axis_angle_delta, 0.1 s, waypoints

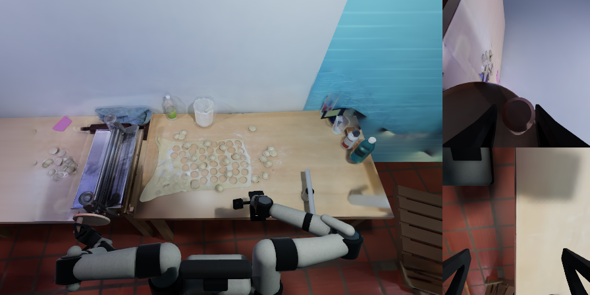R 313 -173 134, 4 0 -100, 100 2 4, 89. L 229 629 151, 55 83 -3, 1 3 100, 36. Camera -83 -17 1270, 55 0 -84, 0 -100 0

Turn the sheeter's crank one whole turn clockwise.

right position: 0.2 0.0 0.2; gripper: 8.9
left position: 0.0 0.0 0.1; rotation: -1.00 -0.05 0.01 14.3; gripper: 3.8
